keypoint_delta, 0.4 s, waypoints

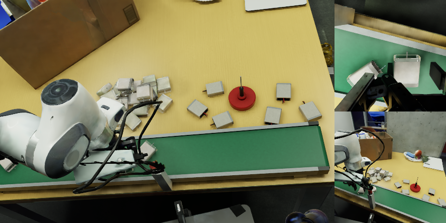R -307 799 346, -1 100 -2, -97 -1 -24, 57. Camera 871, -19 84 52, 98 22 0

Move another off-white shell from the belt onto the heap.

R498519506505499507497500503
